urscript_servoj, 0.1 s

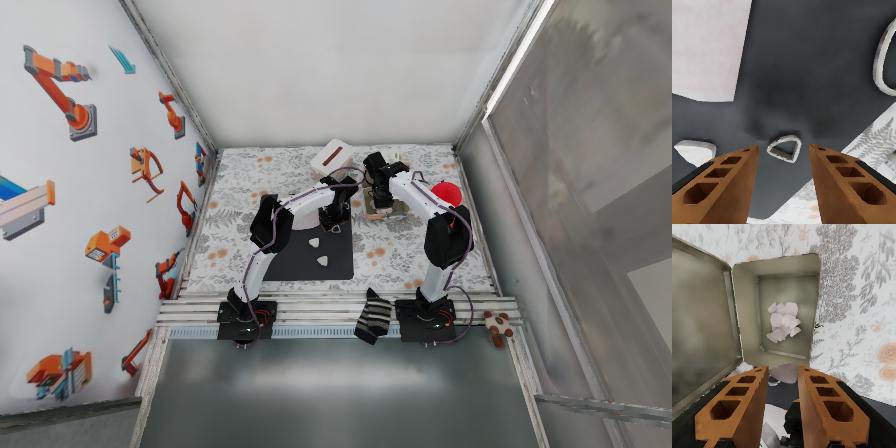R joints 25 103 87 -59 13 108, 373 -174 134, 32 -10 -94, -95 -9 -31, 26. L joints -44 131 108 -66 -2 -72, 324 2 28, 0 1 -100, 48 -88 -1, 48. Camera -177 -15 954, 48 1 -88, -1 -100 -2
servoj([0.4357, 1.7968, 1.5121, -1.0253, 0.2255, 1.8839]) # right
rq_move(187) # right
servoj([-0.7647, 2.2935, 1.8820, -1.1579, -0.0292, -1.2509]) # left
rq_move(131) # left

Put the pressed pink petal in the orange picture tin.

servoj([0.4224, 1.8762, 1.5171, -0.9499, 0.2181, 1.8650]) # right
rq_move(195) # right
rq_move(132) # left
